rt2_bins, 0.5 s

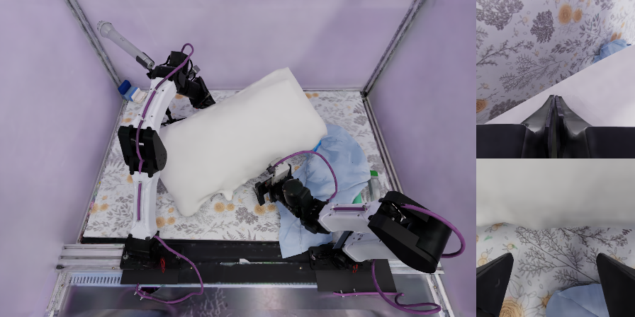R 247 -70 61, 77 53 -36, 55 -83 -3, 89. L 519 114 160, 34 -58 -74, 17 -74 66, 0. Camera -120 9 855, 51 2 -86, 1 -100 -2

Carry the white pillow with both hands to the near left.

0 93 170 119 133 124 103 0 102 139 132 142 127 100 255
